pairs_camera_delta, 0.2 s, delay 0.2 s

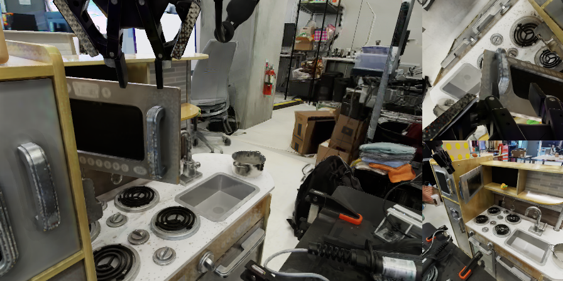R -85 -76 325, -6 75 66, -100 -1 -7, 41. Camera 476, 4 -93 -36

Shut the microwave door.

position x=+0 y=+32 z=+27 rotation rx=-0.1 ry=+0.0 rz=+0.1 grip=-1
